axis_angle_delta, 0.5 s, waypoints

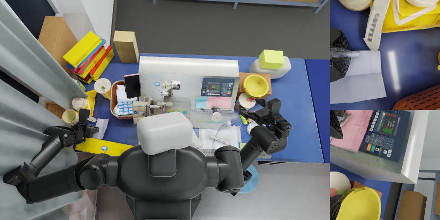R 374 -445 213, 75 31 -58, 37 -93 -1, 92. L 275 414 15, 37 -6 -93, -16 -99 0, 9. Camera -33 -6 1297, 32 0 -95, 0 -100 0

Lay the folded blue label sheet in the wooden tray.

left position: 1.3 -0.2 17.9; rotation: 0.94 -0.13 0.31 8.6; gripper: 0.0
